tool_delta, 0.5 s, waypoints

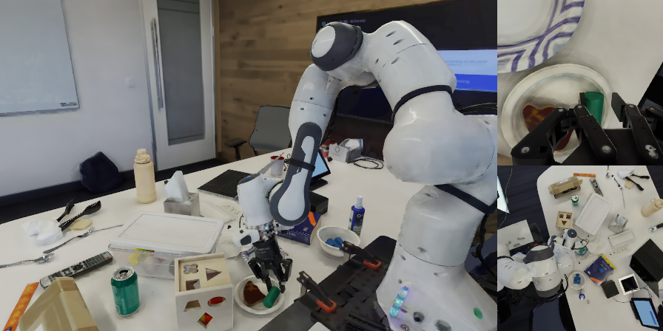R 97 630 677, 26 95 -17, 85 -31 -43, 40. Camera 661, 1 34 94, 100 -2 0

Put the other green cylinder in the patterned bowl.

R495495505502498503499
